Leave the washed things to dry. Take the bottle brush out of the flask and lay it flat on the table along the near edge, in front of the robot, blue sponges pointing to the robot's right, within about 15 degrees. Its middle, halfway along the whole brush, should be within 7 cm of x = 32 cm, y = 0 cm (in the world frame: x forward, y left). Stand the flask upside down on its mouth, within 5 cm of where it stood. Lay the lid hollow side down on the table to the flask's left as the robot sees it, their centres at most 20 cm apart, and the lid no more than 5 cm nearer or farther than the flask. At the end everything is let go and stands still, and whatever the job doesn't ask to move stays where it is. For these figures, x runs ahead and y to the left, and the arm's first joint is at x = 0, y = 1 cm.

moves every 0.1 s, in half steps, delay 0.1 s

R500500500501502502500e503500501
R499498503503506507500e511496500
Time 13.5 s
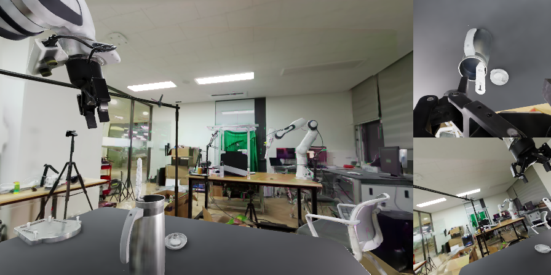C495 R428486360522597511423510563088e396400235

R498498507506512515500e526492501
R498496511508520527500e543488505
R495498519510530537500e559484509
R497500525512538547500e574482514
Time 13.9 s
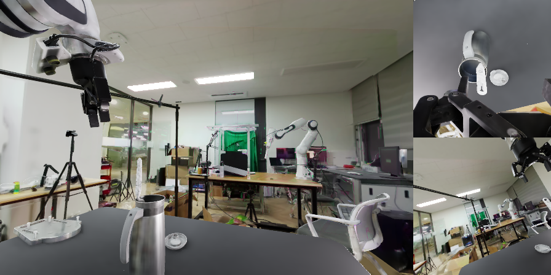C495 R429486360512598513430499572088e401399235

R500504532510544552500e584480523
R505508535507550557500e591480531
R511514539504558561500e595482540
R520520541498562561500e595484546
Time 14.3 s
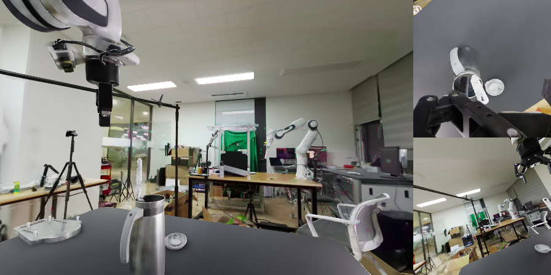C495 R430488362492598516450481585088e411397236

R529528540494566560500e592486554
R538536541488570558500e588490560
R545542538485572555500e580492563
R552548535481572550500e572496564
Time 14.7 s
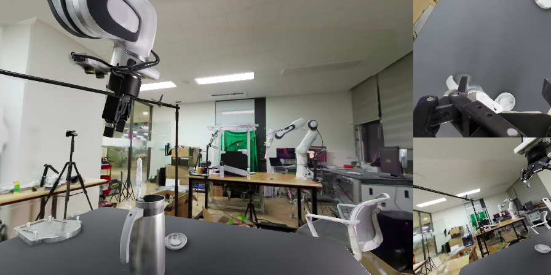C495 R437495365466592520494477597088e425395243

R559552531480572547500e561498564
R563552525479570540500e552500561
R564550520479566534500e542500559
R562546516479560530500e534502553
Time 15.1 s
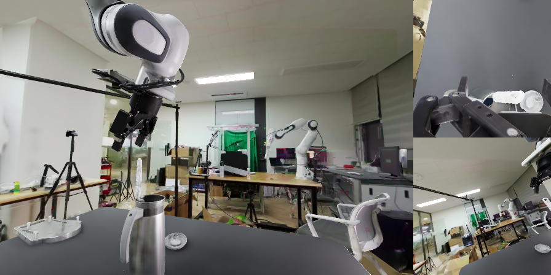C495 R447504366455586524531490595088e434395250

R560540515482554524500e528502549
R553532514484546519500e519502544
R544524513486536514500e512500536
R532512515491526510500e507500529
